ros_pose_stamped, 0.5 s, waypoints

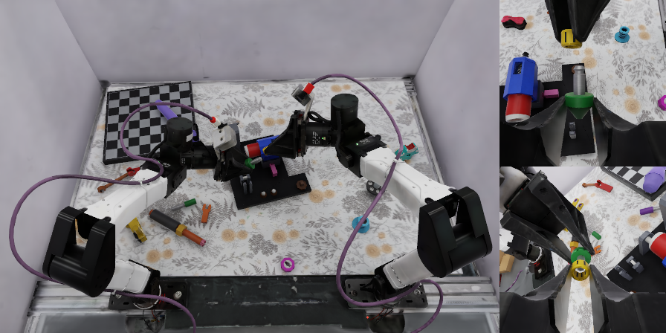R 302 -15 252, 19 96 -19, 78 -27 -57, 19. L 282 44 204, 15 -96 -22, -99 -16 1, 29. Camera -181 24 963, 51 2 -86, 0 -100 -2
right_pose: {position: {x: 0.3016, y: -0.0149, z: 0.2520}, orientation: {x: -0.716, y: -0.283, z: -0.346, w: 0.536}}
right_gripper: {position: 0.0193}
left_pose: {position: {x: 0.2820, y: 0.0441, z: 0.2043}, orientation: {x: 0.596, y: -0.504, z: 0.472, w: 0.410}}
left_gripper: {position: 0.0294}

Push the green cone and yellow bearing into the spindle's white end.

right_pose: {position: {x: 0.3036, y: -0.0143, z: 0.2406}, orientation: {x: -0.720, y: -0.275, z: -0.348, w: 0.533}}
right_gripper: {position: 0.0041}
left_pose: {position: {x: 0.2892, y: 0.0419, z: 0.2047}, orientation: {x: 0.603, y: -0.494, z: 0.485, w: 0.397}}
left_gripper: {position: 0.0152}
